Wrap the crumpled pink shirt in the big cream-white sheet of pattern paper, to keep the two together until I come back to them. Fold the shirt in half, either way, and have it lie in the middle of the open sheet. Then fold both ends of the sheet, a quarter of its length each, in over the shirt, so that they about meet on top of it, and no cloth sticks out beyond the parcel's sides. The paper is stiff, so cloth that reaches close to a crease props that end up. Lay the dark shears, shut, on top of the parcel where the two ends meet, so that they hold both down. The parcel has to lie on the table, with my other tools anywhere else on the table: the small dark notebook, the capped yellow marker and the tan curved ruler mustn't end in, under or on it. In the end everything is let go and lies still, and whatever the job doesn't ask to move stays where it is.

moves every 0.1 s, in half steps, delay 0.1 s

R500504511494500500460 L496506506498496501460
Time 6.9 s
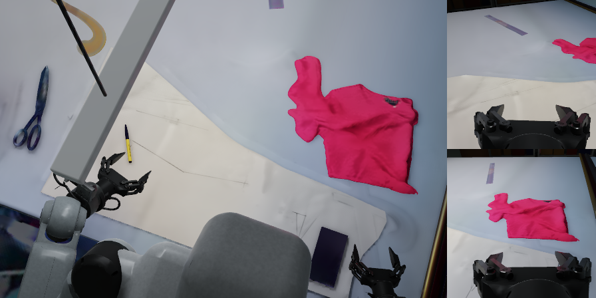C571 R593840303502555583600505494090e562775157 L442836360546557568581504442089e390798224

R499508522485500501460 L492514514494490500460
R496506553472496500461 L487530528487480500460
R494510577459494498480e750488613 L480544539482472502474e412466573
R491500608454488496492e842388705 L474556552478464504486e354422624
R482522607437484496500e836328799 L464582552469458507494e354416666
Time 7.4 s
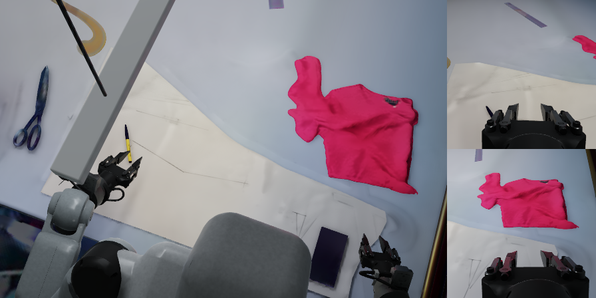C571 R594843314502574567599507489041e589774176 L437843369532564570591499459036e382799237

R479536612424484496500e773306879 L457594558462452507500e401462683
R475536624417484494500e691286939 L451598563461448510500e448508683
R465532643435484492500e608308916 L451590569463448509500e489542668
R459526660455488489500e538336876 L458582571467452508500e517554651
R448526666479492489500e488380815 L469570560477464506500
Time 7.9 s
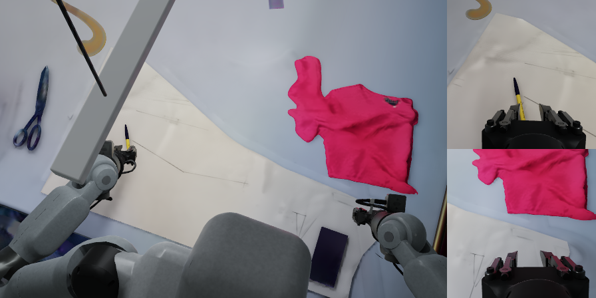C571 R590851334496594533599507492041e627748230 L426865383500585553600498503035e368796272

R439532659496492489500e461430747 L477566547484472504500
R436536628505492492500 L487552522490484502500e502496552
R439536606509496497500 L496534508496494500500e482466539
R439534606510498498500 L494514502
R439534608510498498500e446516609 L499506498
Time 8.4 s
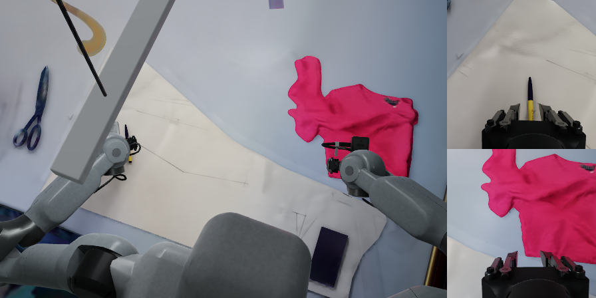C571 R575859371500592539600502494041e618738279 L423875389493588546599500515035e369797288

R440534609510498498500e442522602 Le479458523
R439534608510498498500 Le475446530
R437534608511498500500 L496498501
R437534608511498500500
R440532609510498498500 Le484462521
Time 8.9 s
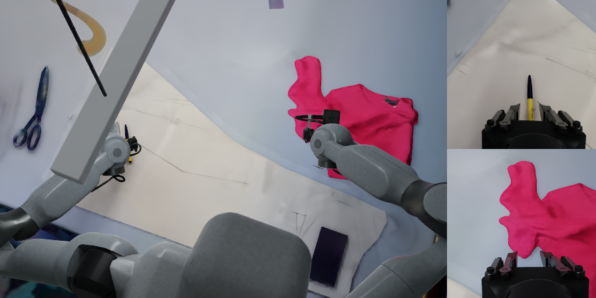C571 R563866396501588547600502495041e605745299 L423875389493589546599500515035e367793291

R439532608510500498500 Le482452528
R445538595511500500500
R451542580509498501500
R473542542
R488534513e486542507 Le490468519
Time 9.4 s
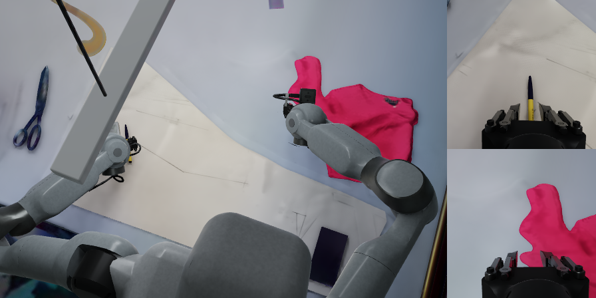C571 R552874417500584554600502496041e591756312 L423875389493589546599500515035e366789294

R498520501e499528498 Le491470516
R499510498
hold
hold
hold
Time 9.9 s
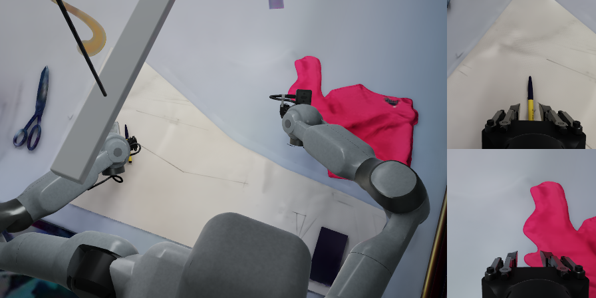C571 R551877417500584554600502496041e590760312 L423875389493588546599500515035e365786296

hold
hold
hold
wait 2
R500504500 L501506502
R501510502 L501510502
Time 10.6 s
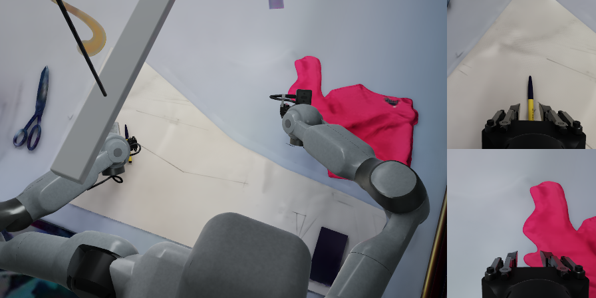C571 R552877417500584554600502495041e590760312 L423875389493588546599500515035e365786296

R499508503 L501508502
R497508503 L501508502
R495510504 L499512503e500494506
R497512503e497522499 L498514501e499494509
R496510501e500522496 L496510501
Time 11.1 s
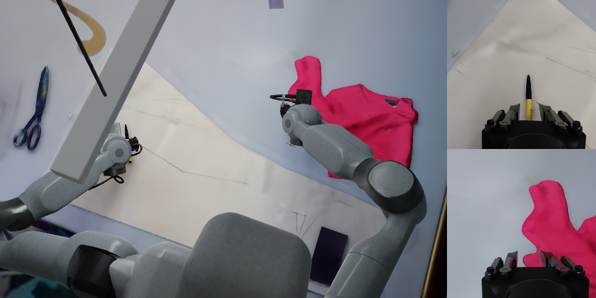C571 R552879418501584554600502496041e589762313 L424878390493588546599500515035e365787297

R496510501 L499508503
R501510502 L499512503
R500512504 L501514502
R494508502 L501510502
R494508502 L501510502
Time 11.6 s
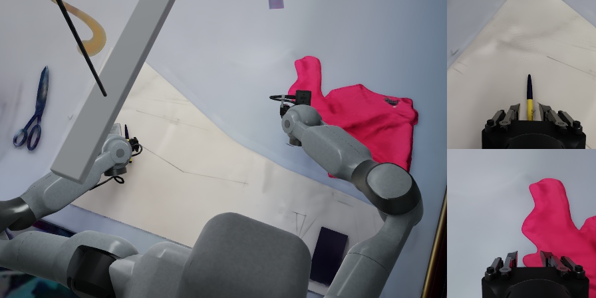C571 R552881419501584554600502495041e588765312 L423880390493588546599500516035e366787297

R495510504e497522497 L501512502e500498506
R497512503e497526497 L500514500e501498508
R496512501 L498508501
R500510500 L499508503
R498510501 L499510503
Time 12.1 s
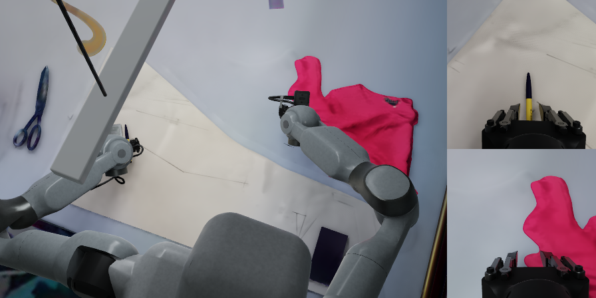C571 R552884419501584554600502495041e588769312 L424882391493588546599500515035e366788298

R496508501 L500510500
R496508501 L499510498
R496508501 L500510500
R496510500e499522496 L500512500
R497514499e498524494 L500512500
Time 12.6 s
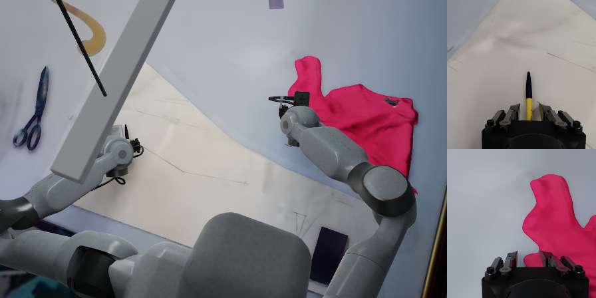C571 R552885420501584554600502496041e587770312 L424884391493588546599500515035e367789298

R496518495 L500514500
R500500500 L500500500
R500500500 L500500500
hold
hold
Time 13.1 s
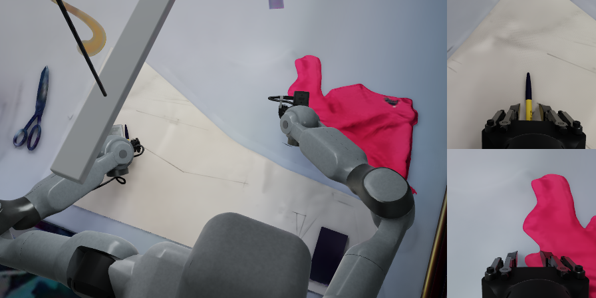C571 R552886421501584554600502495041e587772312 L424884392493588547599500515034e367790298

hold
L498504494
L499502492
L499506492
L498510494
L500500500
hold
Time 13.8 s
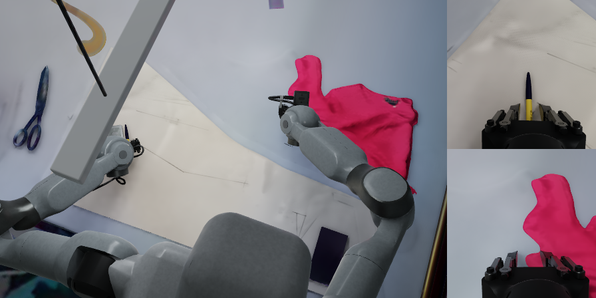C571 R552886421501584554600502495041e587772312 L424885391493588547599500515034e367790298

hold
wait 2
R498502494 L499500498
R497502491 L499498496
R495502493500500500460 L499498496502500499466
R498502494500502500460 L499498496502500499466
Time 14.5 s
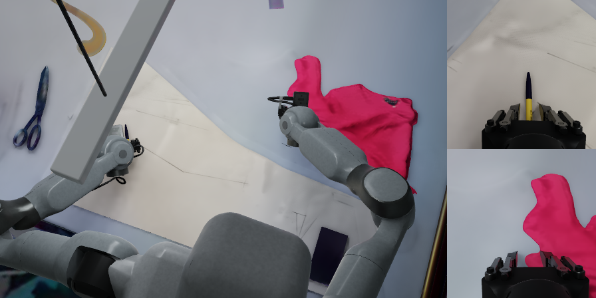C571 R552886420501584554600502495029e587772312 L423885391493588546599500516023e367790298

R497502497500500500472 L501498497500500500478
R501502497499500498491 L501496502501500502491
R503500501500500500491 L501496504500500500491
R503500501500500500491 L503498503502500499491
hold
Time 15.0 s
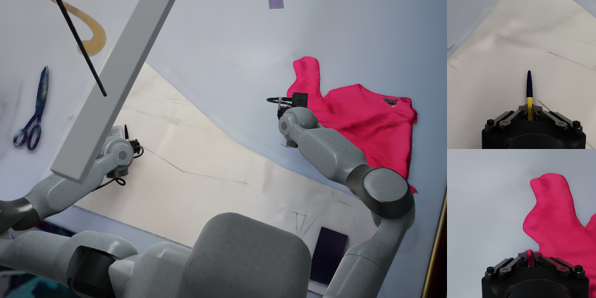C571 R551886419501584554600502495010e587772312 L423884391492588547599500516010e367789298

hold
hold
hold
R497490499504498499491 L499488498
R492480496506496498491 L500474500
R472464487508486499491 L496446508
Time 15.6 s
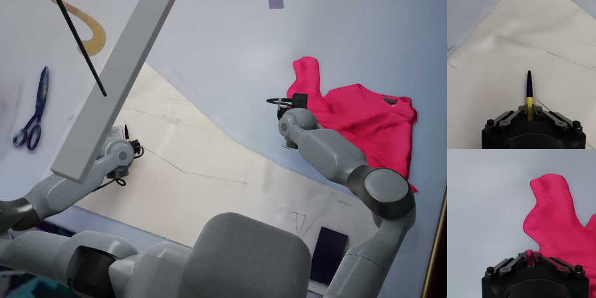C571 R550886418501584554600501497010e589771311 L424883390492588546599500516010e366787298

R455446487511478500491 L491426512
R432444478511468502491 L468438540500510500491
R418446473511462502491 L444462563500520500491
R412456464510460503491e526478484 L411484584501520504491
R413462460508458504491e522482485 L400496594501520504491
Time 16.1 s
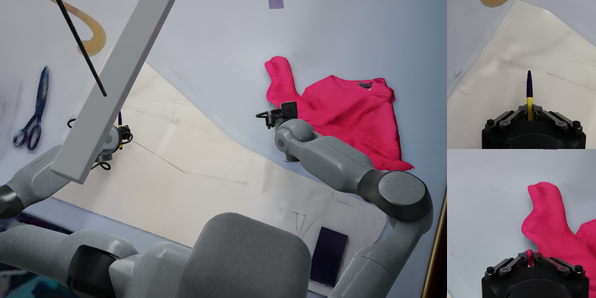C571 R532875411483579559597501526010e595764308 L416871401499588547600499503010e363776302

R416468452506458504491 L397500597501520502491
R417468449504458505491 L394500599501518502491e510500528
R421474442504456505491 L395500598501518502491e514484550
R426476438503456503491 L395500596501520502491
R434480431501460504491 L391500593500520504491
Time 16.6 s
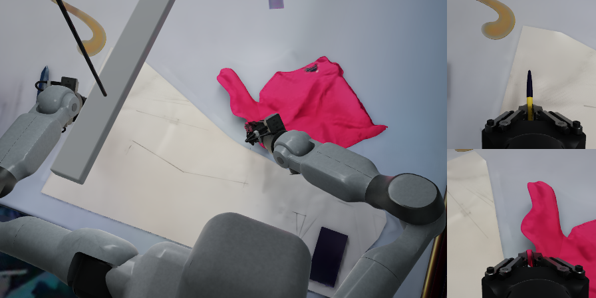C571 R511870396458576549579504561010e598760306 L394871425510588546598499480010e366774311

R435480428501462504491 L397504591499518503491
R440482424500462504491 L424524566501510502491
R441484420500462504491 L443540542502500499491
R447484419501468504491 L471554515
R449486414499472503491e508496493 L485554506
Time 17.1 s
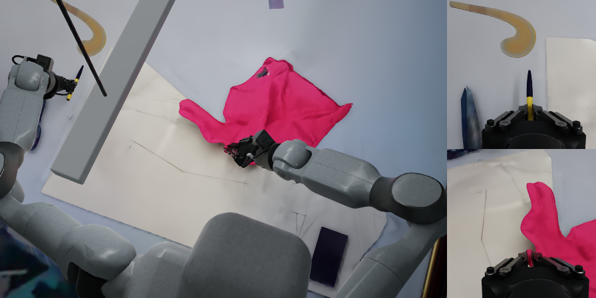C571 R495868375442575532554506584010e599755305 L380878439515588545595499470010e375779323

R450488410499474503491e510498492 L492540501
R450486410500476504491 L493526498
R450486405498476505491 L491512499
R455484406498476505491 L493506498
R456478410498478505491 L497502499499500503525
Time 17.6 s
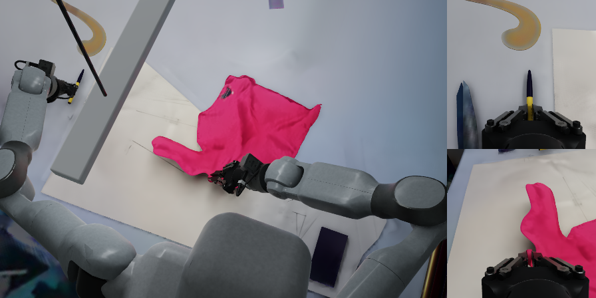C571 R484866351435574517535509593010e601754304 L379884440515588545595500470010e378782326

R457478407498480505491 L497500499499500503525e498486505
R457474407498482507491 L499500498500500500520e498484505
R459470406498482507491 L494498500501500502506
R465464417499486509491 L494498500
R467462429499490509491e516506486
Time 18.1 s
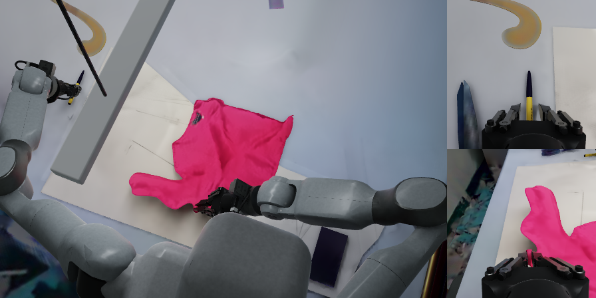C571 R473860326429571504518514597010e602754304 L379885439513588545595501470033e378781326

R478470453498494507491e514508486
R483476470498496507491
R491486486
R493492494
R496494500
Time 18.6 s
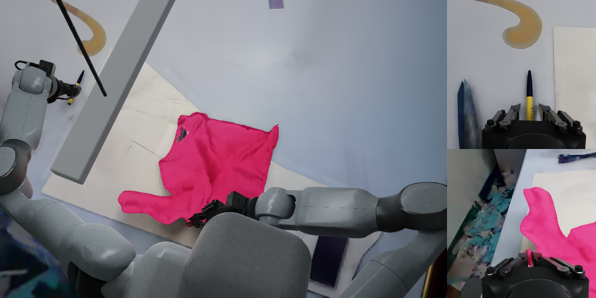C571 R471857321427569501516515598010e603754302 L379885439513588545596501470033e378781326

R496494501
R496494501
R498494501
R498496501
hold
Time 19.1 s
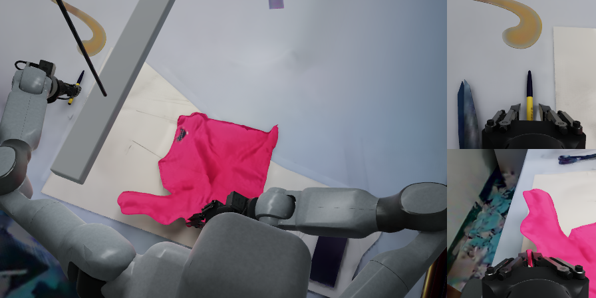C571 R471857321427568501516515598010e603754302 L379885439513588545596501470033e378781326

hold
hold
R505490509501502502492
R508482516503504503492
R520462537505508507492
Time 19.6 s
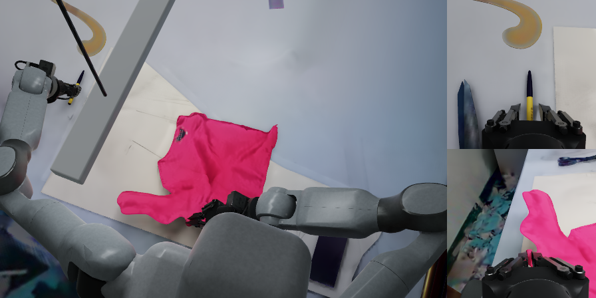C571 R472854322425567503517514598010e606753299 L379885439513588545596501470033e378781326

R530444553506512511492
R543434578507520512492
R551434588507524512492
R558444600506528511492
R562456605505530507492
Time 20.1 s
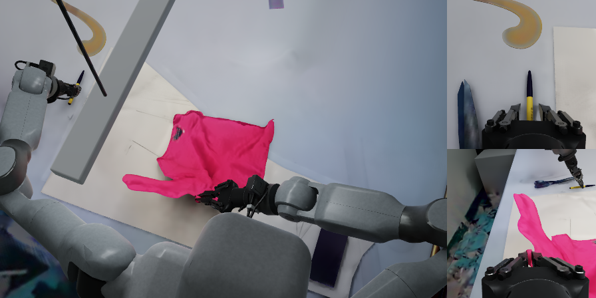C571 R480840339421559518530512595009e613749291 L379885439513588545596501470033e378781326

R566474610501530504492
R567486612501530502492
R567504612499532498492e505516492
R565518608499532496492e499520503
R561538601495528493492
